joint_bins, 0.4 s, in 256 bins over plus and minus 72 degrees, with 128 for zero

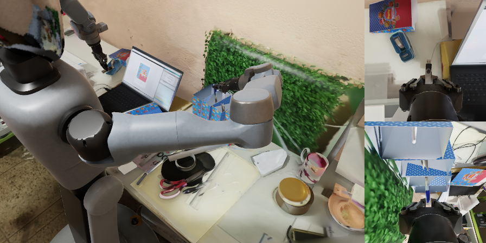R joints -140 -43 89 70 -105 -1 54, 609 -130 239, 18 80 -57, -98 22 0, 14. L joints 113 62 -9 -81 -140 23 26, 483 506 105, 14 -1 -99, -6 -100 0, 18. Camera -171 -617 957, 53 46 -72, 65 -76 0

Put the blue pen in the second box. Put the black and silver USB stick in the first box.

122 125 123 124 130 119 124 0 128 128 128 128 128 128 128 0
